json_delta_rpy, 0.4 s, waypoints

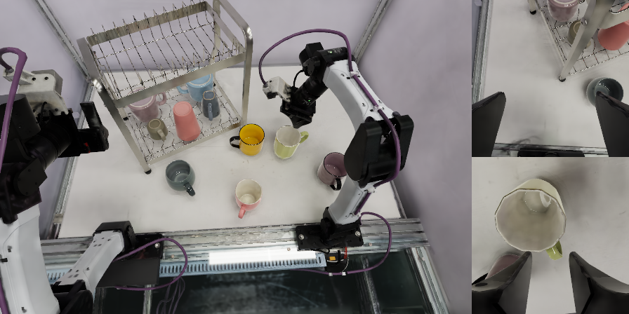R 334 -224 172, 7 36 -93, 98 -21 -1, 38. L 188 314 367, 85 4 -52, 4 -100 0, 90. Camera -155 -4 857, 47 -3 -88, -6 -100 0

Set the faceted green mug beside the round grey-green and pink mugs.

{"right": {"position": {"x": 25.2, "y": 7.8, "z": -47.9}, "rotation": {"roll": 0.7, "pitch": -1.6, "yaw": -4.6}, "grip": 0.43}, "left": {"position": {"x": 0.0, "y": -0.1, "z": 0.0}, "grip": 1.00}}
